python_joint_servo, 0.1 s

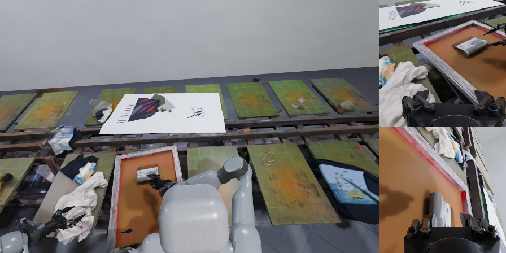R joints 30 75 -93 102 41 -24 23, 511 232 79, 55 71 -44, 55 8 83, 50. L joints 127 -36 -111 -95 -38 22 74, 293 565 183, 68 -41 -60, -52 -86 0, 89. Camera -114 -34 1176, 70 -3 -71, -7 -100 -3
right.servo_j([0.522, 1.304, -1.622, 1.776, 0.718, -0.421, 0.400])
right.gripper.move(0.050)
left.servo_j([2.222, -0.634, -1.939, -1.651, -0.668, 0.392, 1.294])
left.gripper.move(0.089)

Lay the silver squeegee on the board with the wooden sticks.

right.servo_j([0.499, 1.327, -1.629, 1.739, 0.706, -0.403, 0.406])
